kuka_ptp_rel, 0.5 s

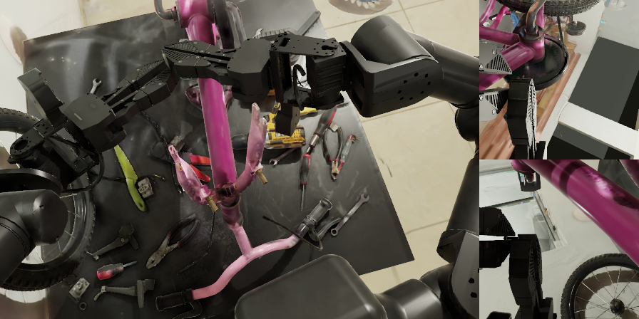R joints -86 -55 56 -118 53 -34 40, 514 -3 440, 69 67 -27, -62 74 26, 5. L joints 23 152 11 -118 150 -24 -44, 507 14 413, 35 -93 -14, -85 -38 36, 20. Camera 150 44 971, 28 -13 -95, -42 -91 0

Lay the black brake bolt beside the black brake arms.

R: PTP_REL {A1 0.00, A2 0.00, A3 -0.01, A4 0.02, A5 0.05, A6 0.06, A7 -0.02}
R: GRIP(0.0)
L: PTP_REL {A1 0.29, A2 0.01, A3 0.13, A4 0.32, A5 -0.13, A6 -0.14, A7 -0.25}
L: GRIP(0.0)
